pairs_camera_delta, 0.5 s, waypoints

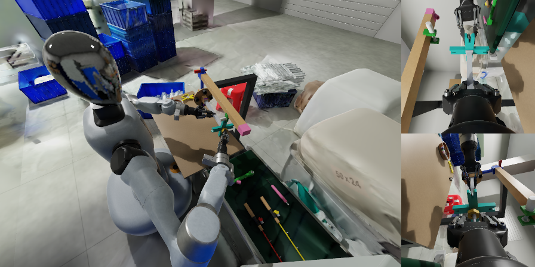R 135 -7 912, 17 -67 72, 19 -70 -69, 34. L 87 -117 1005, 98 18 -4, -9 67 74, 18. Camera 1304, 0 -65 -76

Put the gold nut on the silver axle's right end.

R: position x=-1 y=-4 z=-3 rotation rx=-6.1 ry=-13.8 rz=+11.4 grip=-34 | L: position x=+0 y=+0 z=+0 grip=-18
